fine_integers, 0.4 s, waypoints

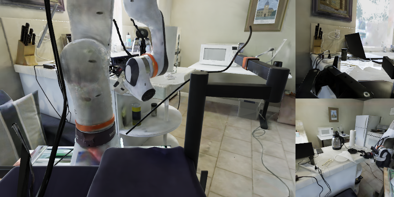R 448 37 99, 77 58 27, 59 -81 4, 80. Camera -473 -164 239, 94 1 -35, 1 -100 0
44781,3658,9945,-15626,-5558,-20830,7969

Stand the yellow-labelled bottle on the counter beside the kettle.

36696,6203,220,-16297,-5985,-19388,7905
